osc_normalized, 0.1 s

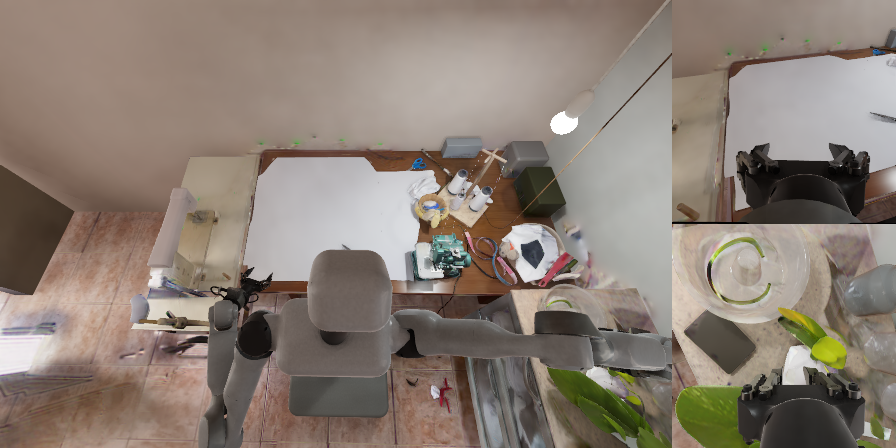R -63 -894 316, -5 -29 -96, -31 -90 29, 32. L 298 326 201, 79 -24 -57, -27 -96 2, 89. Camera -121 -28 1427, 47 3 -88, 2 -100 -2

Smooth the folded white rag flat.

[-0.026, -0.031, -0.068, 0.001, 0.007, 0.009, 0.51, 0.000, 0.000, 0.000, 0.000, 0.000, 0.000, -1.00]
